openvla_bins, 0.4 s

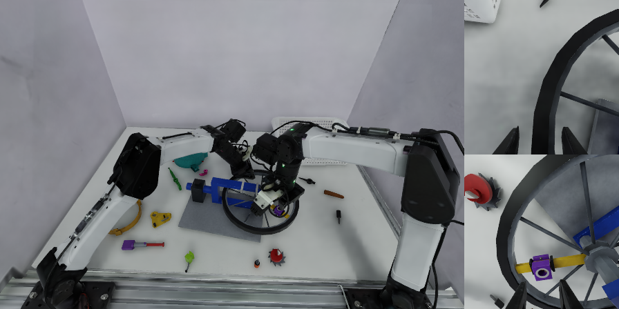R 141 147 672, -1 74 67, -62 -53 58, 31. L 70 69 840, 60 54 59, 14 65 -74, 34. Camera 666, 2 -75 -66

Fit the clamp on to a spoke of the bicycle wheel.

128 128 128 128 128 128 82 113 116 118 128 127 128 91
